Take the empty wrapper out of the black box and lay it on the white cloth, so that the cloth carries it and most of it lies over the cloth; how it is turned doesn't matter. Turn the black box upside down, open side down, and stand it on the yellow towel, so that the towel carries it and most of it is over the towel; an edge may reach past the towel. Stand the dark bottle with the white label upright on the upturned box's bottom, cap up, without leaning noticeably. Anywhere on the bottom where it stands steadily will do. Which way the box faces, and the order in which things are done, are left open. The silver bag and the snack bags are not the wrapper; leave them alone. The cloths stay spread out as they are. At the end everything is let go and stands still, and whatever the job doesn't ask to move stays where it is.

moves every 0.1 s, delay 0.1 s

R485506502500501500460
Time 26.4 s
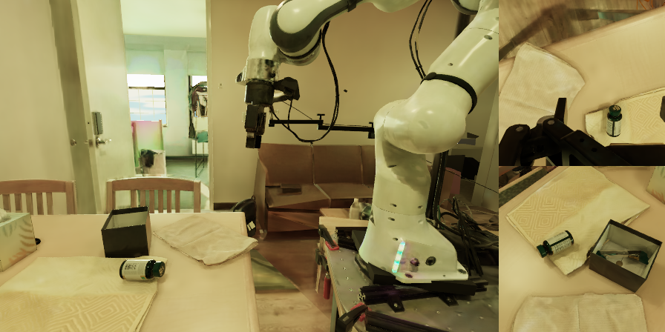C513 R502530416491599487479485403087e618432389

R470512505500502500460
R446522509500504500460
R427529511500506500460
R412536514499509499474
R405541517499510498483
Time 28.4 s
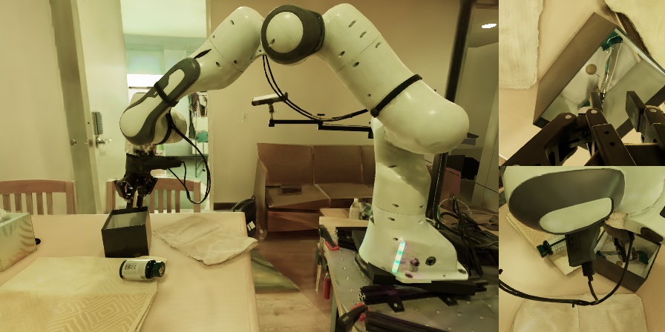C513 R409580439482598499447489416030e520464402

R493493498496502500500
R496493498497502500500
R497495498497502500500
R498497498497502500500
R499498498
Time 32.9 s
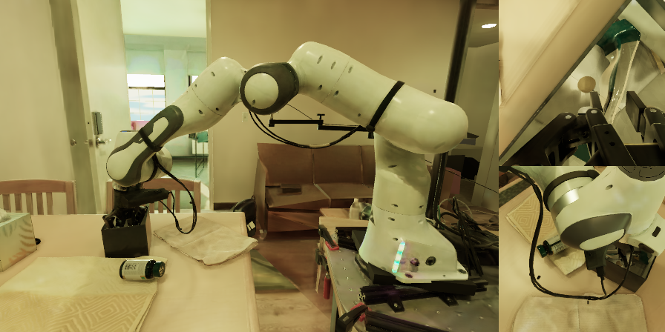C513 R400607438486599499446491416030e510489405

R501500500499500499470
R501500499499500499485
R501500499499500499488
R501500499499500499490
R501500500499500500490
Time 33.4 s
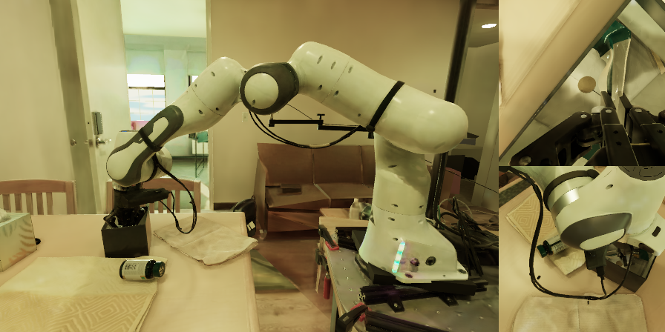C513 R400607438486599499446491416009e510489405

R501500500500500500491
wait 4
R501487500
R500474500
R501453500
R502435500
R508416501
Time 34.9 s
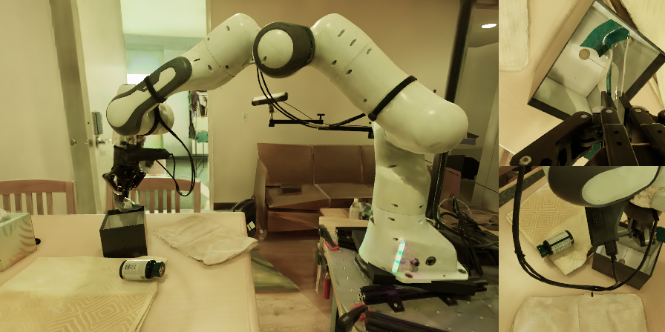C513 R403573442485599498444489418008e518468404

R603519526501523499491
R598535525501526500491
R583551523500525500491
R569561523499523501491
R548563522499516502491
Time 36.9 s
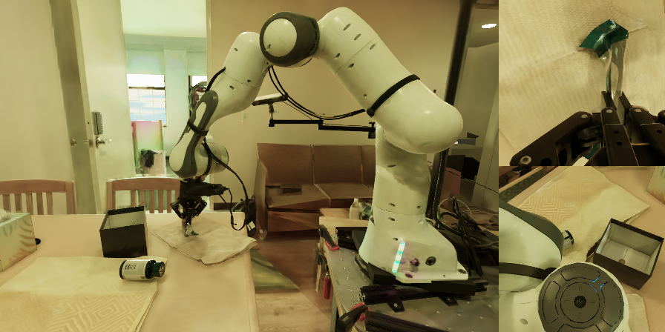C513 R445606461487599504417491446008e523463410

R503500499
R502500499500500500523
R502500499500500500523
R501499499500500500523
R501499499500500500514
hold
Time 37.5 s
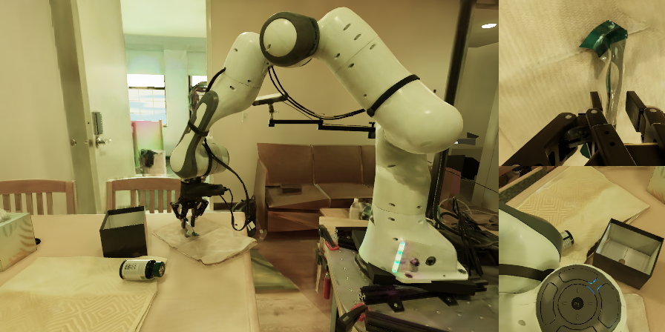C513 R446606461487599504417491446030e523463410

hold
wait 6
R500482499
R500466499
R493447494507501496500
R488435487513502491500
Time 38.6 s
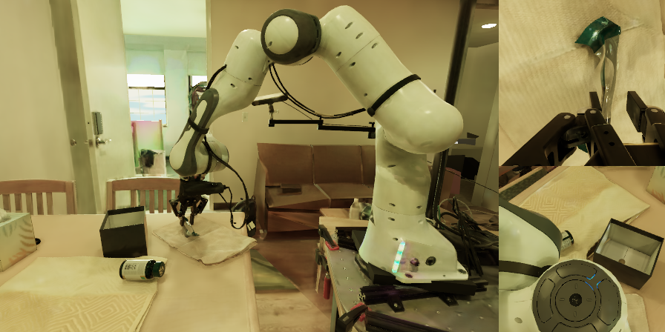C513 R444602461485599505417490445032e523461408

R475436474523503486500
R462443463530504485500
R447459456536502489500
R435471458541501493500
R426485466543500502500
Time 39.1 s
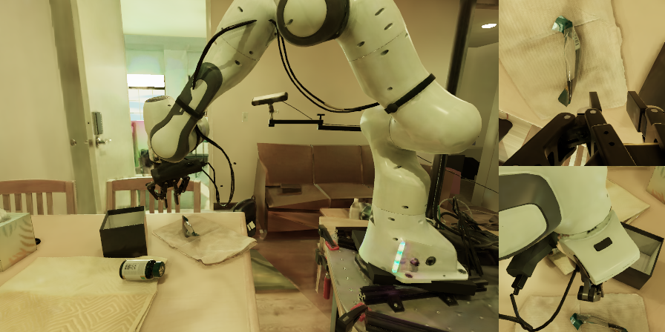C513 R434580447498595530416515447032e525457384

R420493472545500511500
R417499477545500522500
R416501478544501530500
R419502481540501535500
R424503482537501537500
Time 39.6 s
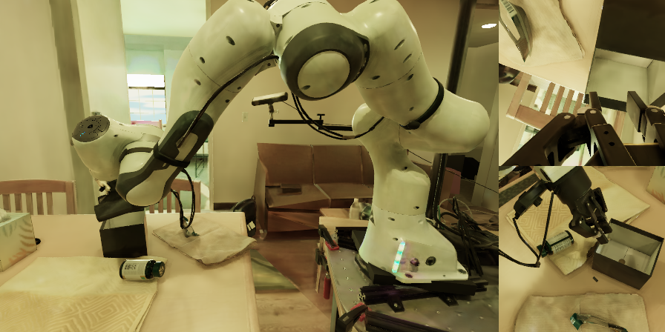C513 R410577430485571569411520460032e521478357

R435505490530500530500
R445507497524498523500
R462504503517498514500
R475498506511499508500
R483494505508499504500
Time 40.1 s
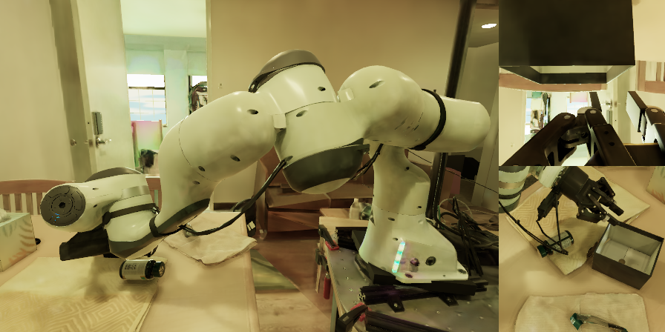C513 R393582426469543585406502465032e519506347

R488492503505500502500
R491492502505500502500
R493495501505500501500
R494497501505500501500
R496500501504500501500
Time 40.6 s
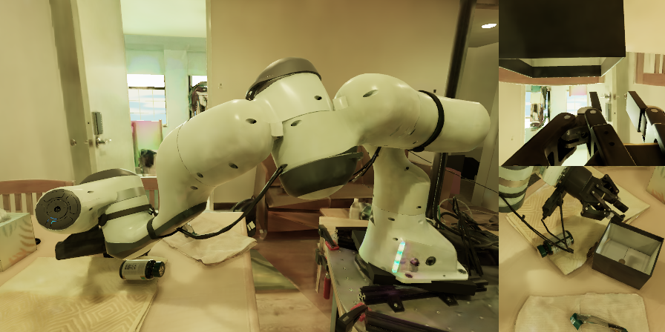C513 R391579427468540586406501465032e518508349

R497502502
R498502502
hold
hold
R501498499
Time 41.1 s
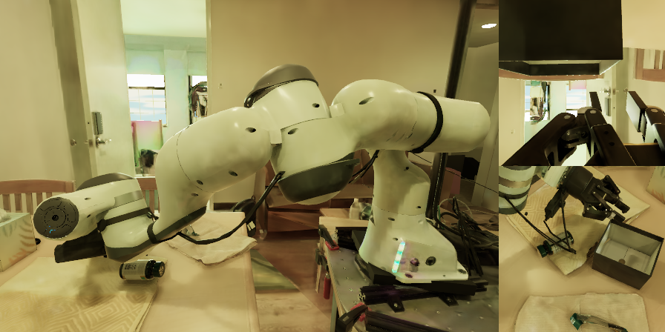C513 R389580428468537587406502465032e518511350

R501498499
R501499499
R502499499
R502500499
R502500499
R502500499
R502500499
R502500499
R502500499
R502500499
R502500499
R502500499
R502500499
R502501500
R502501500
R502501500
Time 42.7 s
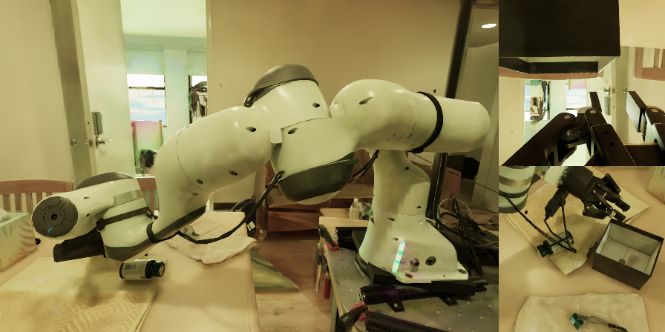C513 R389580427468537587406502465032e518510350

R502501501
hold
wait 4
R496508504
R494515508
R493520511
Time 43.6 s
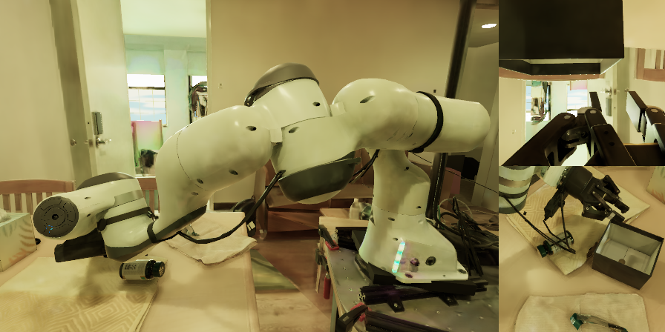C513 R390580427469538587406502465032e518510350

R490520512501498501500
R487519512
R485518510502497502500e490513520
R485517508501497502500e490511521
R485517507500498502500
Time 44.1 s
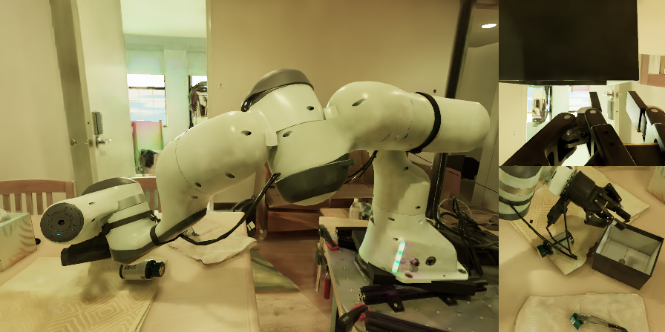C513 R391585431469538587406503466032e516512352

R486514507
R486511507
R488510507
R489509505
R490509504e494509513
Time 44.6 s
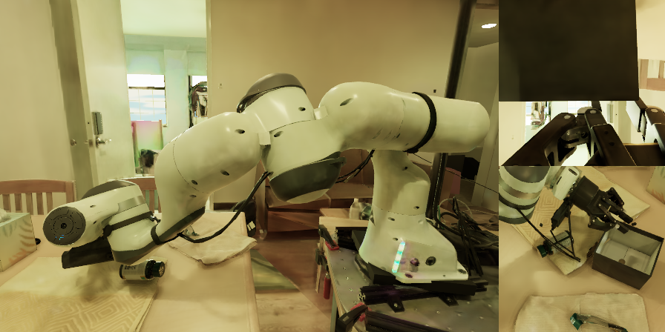C513 R389588433469539587406502466032e515513355

R490508503502498502500e495509512
R491508503
R492506503
R492504503
R493503503
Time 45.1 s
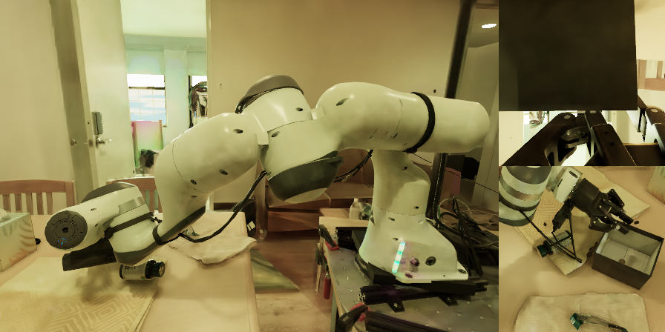C513 R388589433468538587407502464032e514513357

R495503503
R497503501
R499503500
hold
hold
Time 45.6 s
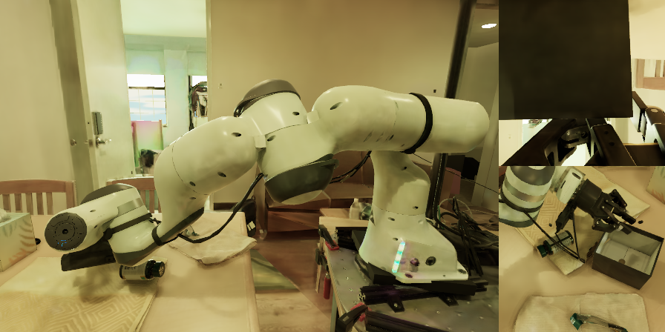C513 R387590434467537587407501464032e513514359

hold
hold
R500500499500500500468
R500500499500500500468
R500500499500500500469
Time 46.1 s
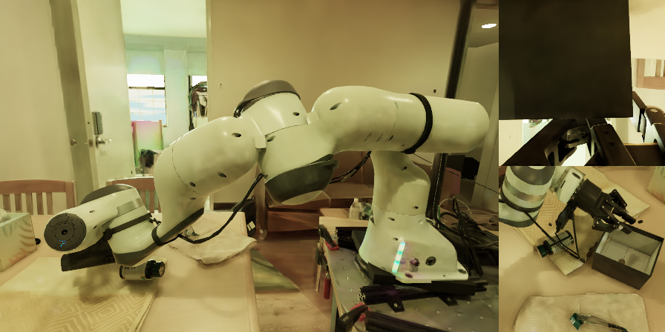C513 R387590434467537587407501464023e513515359

R501500499500500500484
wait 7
R502491499502498495496
R502482497504496491496
R506478490511490475496
R510474485517484462496
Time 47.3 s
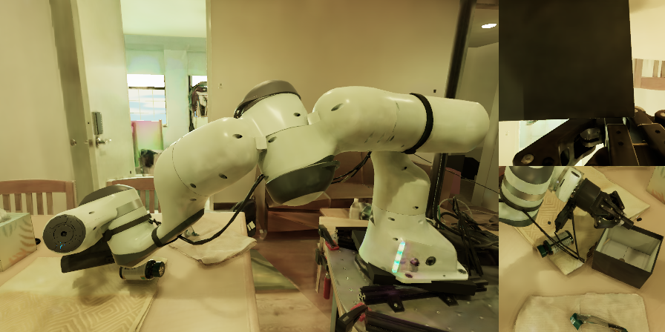C513 R386590432466536587408506462004e514514358

R516475477521481450496
R522479471524480443496
R526485465525480440496
R528489462525480438496
R529492462526480438496
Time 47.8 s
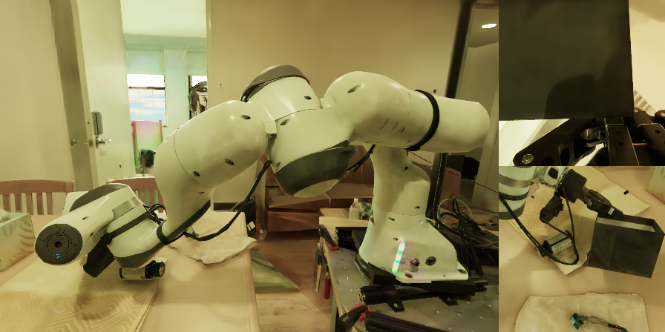C513 R390585422464531588443567453004e516509352

R529494462526481437496
R528495462526481437496
R527496462526481437496
R525496462527481438496
R525497462527482438496
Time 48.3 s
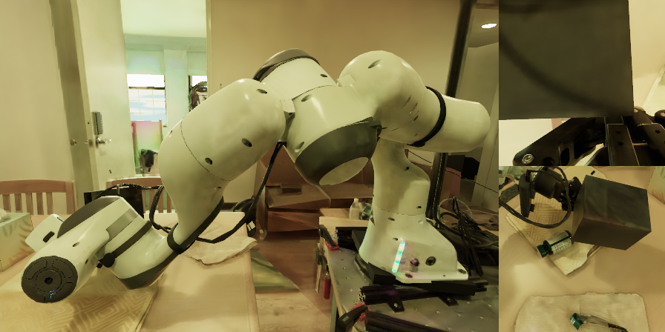C513 R398587407465528589520595478004e521503345

R524499461527483438496e506478496
R523500461527483438496e505481497
R521502462526483438496
R518502463526484439496
R513502470523486446496
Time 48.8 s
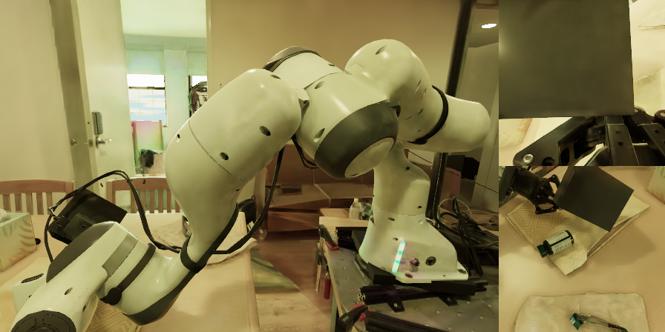C513 R407591392465524590583553518004e523501342

R509502475521488453496
R503504483514492468496
R498506489509495479496
R494502495505497489496
R492498498504498494496
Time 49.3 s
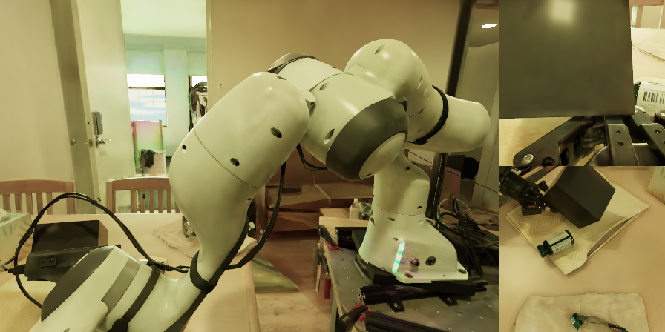C513 R412596383465523591594504535004e524502340

R491495500502499496496
R491492500502499497496
R491491499
R491491499
R493493498
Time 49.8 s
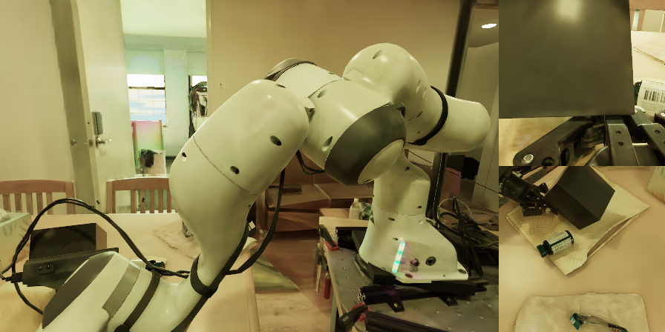C513 R411597384464522591593501536004e524504341

R496495499
R499497499
hold
R502499499
R503499499
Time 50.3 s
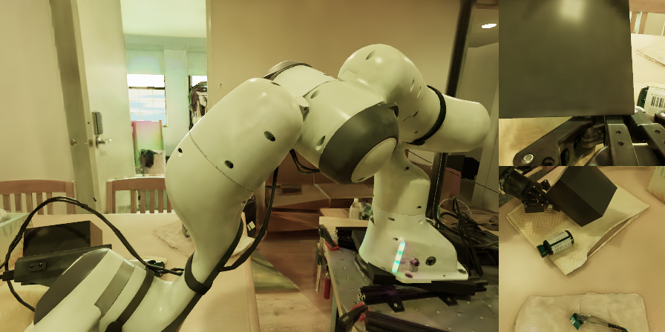C513 R409596383465522591593499536004e523504342

R502499500
R502498500
R502498501
R502499501
R502500501
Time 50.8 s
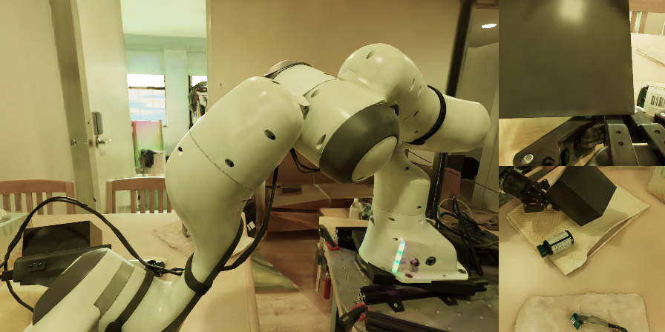C513 R409596383465522591593499536004e523504342

R502500501
R502501501
hold
hold
hold
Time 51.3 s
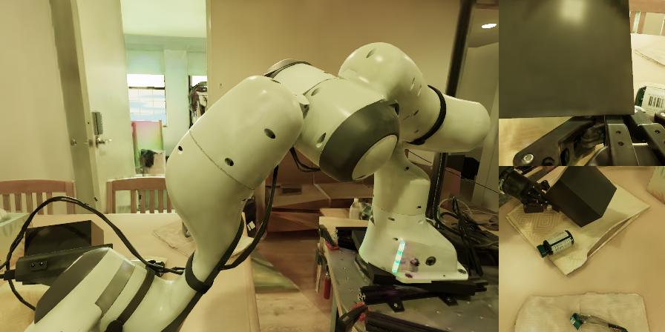C513 R410596384465522591593499536004e523503342

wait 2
R499505499
R500511499
R499514499
R499516500
R498515501
R497514501
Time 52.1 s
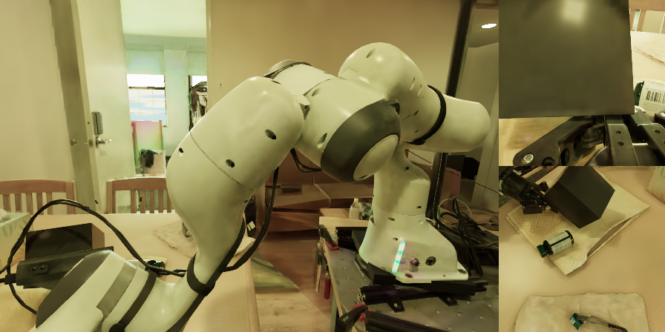C513 R411597383465523591593498536004e523503342

R495512500500500502514
R494510500499500502514
R494508500499500503514
R494508500
R494508500
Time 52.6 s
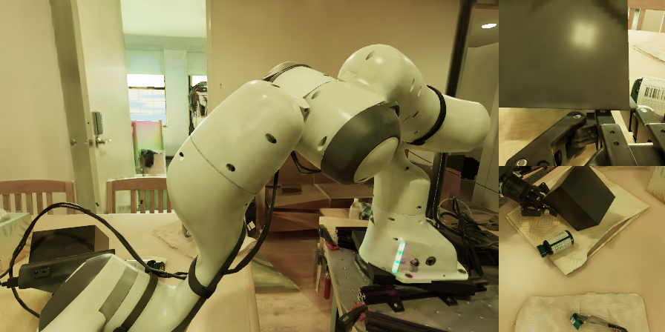C513 R411599383465523591593497536017e523504342

R494508500
R494508500
R495508501
R496506501
R497503501
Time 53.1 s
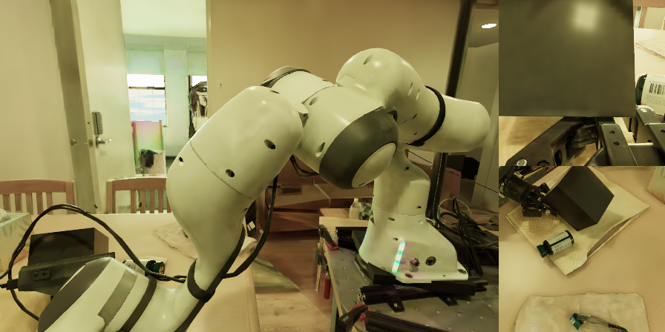C513 R410600383464522591593500537017e523506342

hold
R503502494497501498500
R506505489493501497500
R511510480489501494500
R515514473486501493500
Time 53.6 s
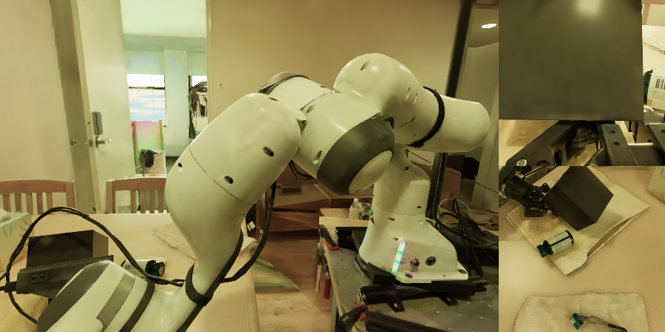C513 R409602382464524590593501537017e522508343

R519515468484501491500
R521514466484501490500
R523511465485501490500
R525508465487501491500
R527502464489501492500
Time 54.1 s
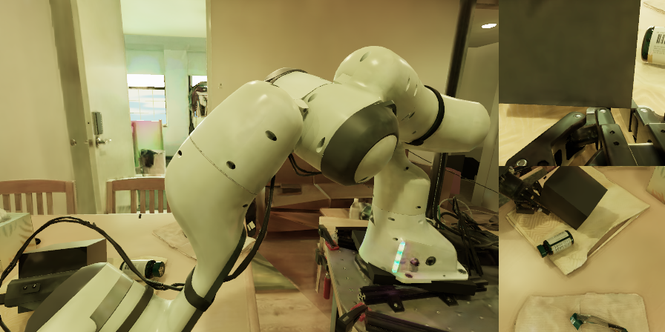C513 R412608370465539585593503537017e523505342

R528496463491501492500
R528477465490505496540
R529459466489510500540
R533440474482521508540
R537430479476531514540
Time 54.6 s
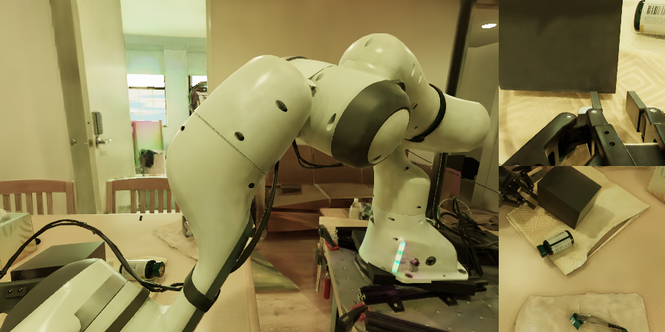C513 R416605357469550581595508532036e524498342

R540435495470539519535
R541445508466544522523
R539462525464547524510
R536476535463547525500
R533489543463547525500
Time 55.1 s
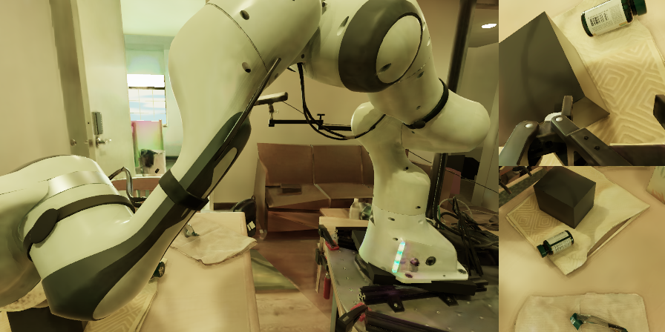C513 R422585357487572568589539475078e527476347

R533497546463546525500
R533503548463546525500
R534507547463545525500
R533511548464544525500
R532514548465543525500
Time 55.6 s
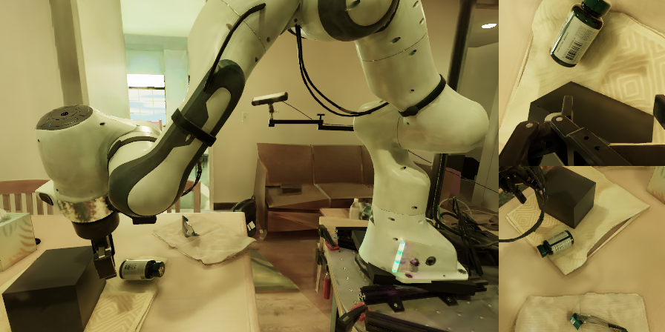C513 R424586378487592536539538416077e529459364

R529516544468540522500
R527518539471536520500
R523516525477528515500
R519512514481521511500
R515504500488512506500
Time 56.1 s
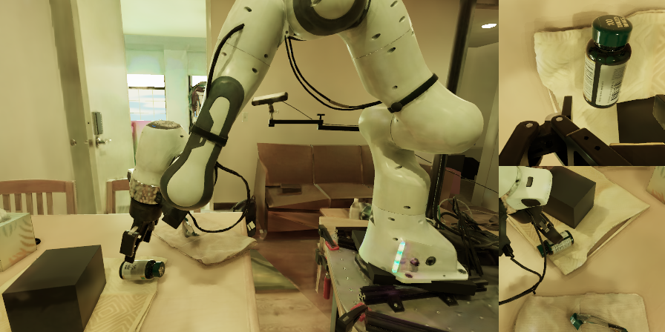C513 R429595399470595513487509401077e527455379

R512499490492505503500
R510496484496501501500
R510495481497500500500
R511496482
R511496484
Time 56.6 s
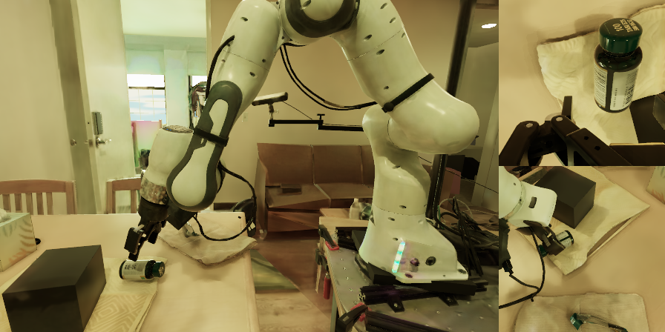C513 R429596402467594509479502402077e526455385

R511495487
R510494491
R507494496
R504495499
R501498501
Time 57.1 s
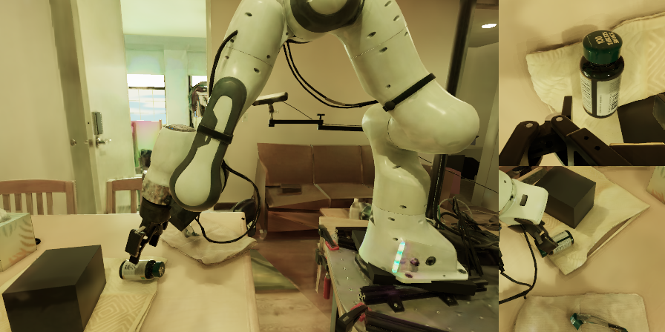C513 R432595397467594507479500402077e527454384

hold
R499503502
R498503502
R498503502
R498503502
R498503502
R498503502
R498503502
R498503501
R498503501
R497502500
R497501500
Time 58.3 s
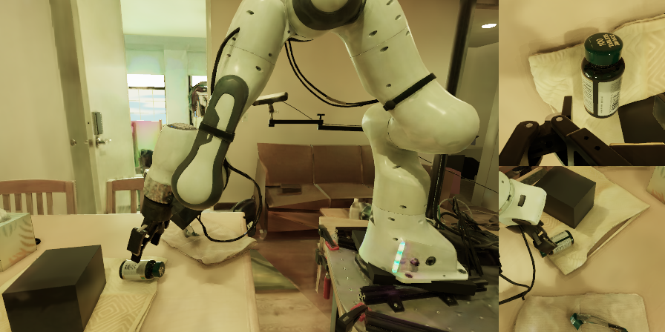C513 R433595398467594507479500402077e528453384

R497500500
hold
hold
hold
hold
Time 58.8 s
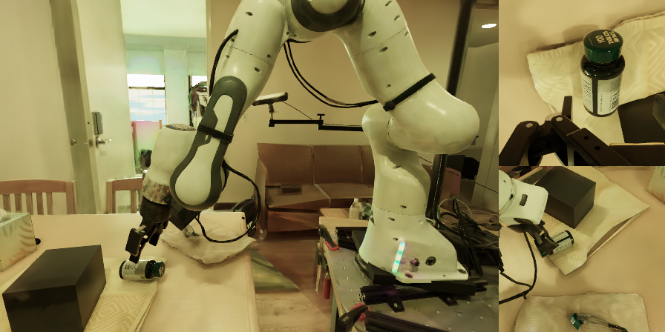C513 R432595398467594507479500402077e527454385

hold
R498510503500497500500
R495520505500494500500
R492527505500494500500
R489530504500495501500
R487528502500497502500
R487523499500497503500
R489515496500497503500
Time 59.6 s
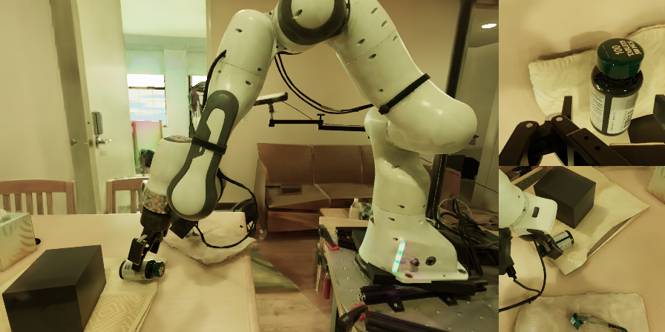C513 R431604400469595506482500402077e523459387

R490511496500497503500
R492507497500498502500
R492507498500498502500
R493507498500498502500
R493509498500498502500
